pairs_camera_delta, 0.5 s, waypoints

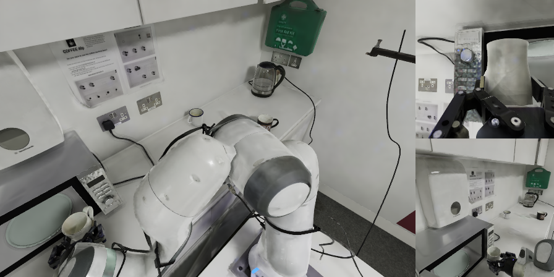R -398 286 608, -47 -24 85, -85 36 -38, 68. Camera 770, -1 -74 -67

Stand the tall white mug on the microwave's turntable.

position x=-81 y=+36 z=-22 rotation rx=-0.8 ry=-12.2 rz=-10.4 grip=-40
